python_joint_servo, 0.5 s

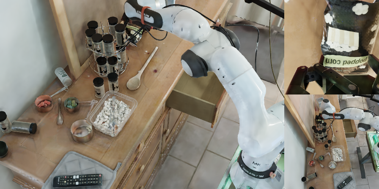R joints -22 63 -15 -47 22 123 39, 771 -392 318, 29 -3 -96, 92 27 27, 87. Camera 20 768 1462, 33 -55 -77, -85 -52 0
arm.servo_j([-0.376, 1.106, -0.258, -0.812, 0.382, 2.148, 0.689])
arm.gripper.move(0.087)

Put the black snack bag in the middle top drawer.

arm.servo_j([-0.379, 1.120, -0.250, -0.810, 0.387, 2.187, 0.683])
arm.gripper.move(0.086)
